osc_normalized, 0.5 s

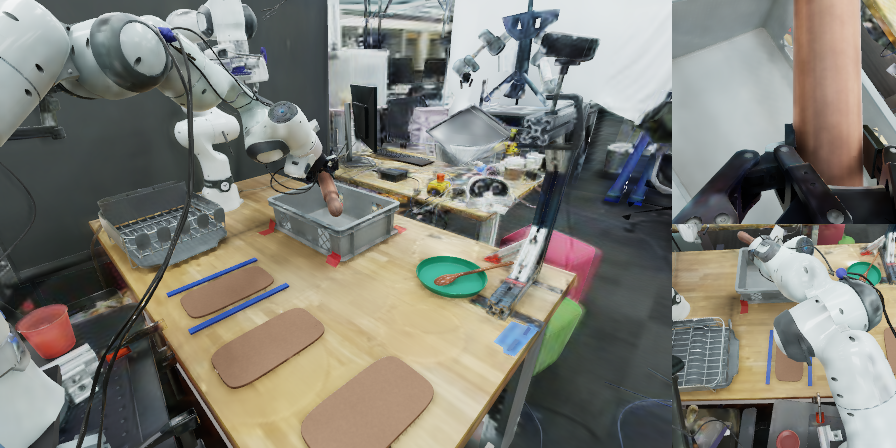R 787 360 211, 58 39 -72, 80 -46 39, 49. Camera 219 -526 546, 51 75 -43, 81 -58 -5

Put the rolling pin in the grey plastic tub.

[0.092, 0.033, 0.002, 0.010, -0.043, -0.048, 0.78]
